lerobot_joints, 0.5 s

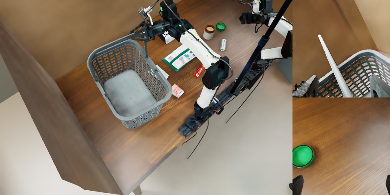R joints -34 56 35 -20 0 0, 254 -420 158, 63 -42 -66, -55 -83 0, 100. L joints -4 91 98 -27 -64 11, 410 381 432, 47 87 -15, 73 -48 -49, 57. Camera -178 797 1194, 36 -30 -89, -65 -76 -1
{"right_j1.pos": -33.5, "right_j2.pos": 56.0, "right_j3.pos": 34.6, "right_j4.pos": -20.2, "right_j5.pos": -0.3, "right_j6.pos": 0.0, "right_grip.pos": 99, "left_j1.pos": -3.7, "left_j2.pos": 91.0, "left_j3.pos": 97.6, "left_j4.pos": -26.9, "left_j5.pos": -64.0, "left_j6.pos": 11.2, "left_grip.pos": 56}

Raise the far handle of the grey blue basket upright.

{"right_j1.pos": -33.5, "right_j2.pos": 56.0, "right_j3.pos": 34.6, "right_j4.pos": -20.2, "right_j5.pos": -0.3, "right_j6.pos": 0.0, "right_grip.pos": 100, "left_j1.pos": -2.5, "left_j2.pos": 83.3, "left_j3.pos": 90.7, "left_j4.pos": -27.5, "left_j5.pos": -59.5, "left_j6.pos": 5.1, "left_grip.pos": 56}
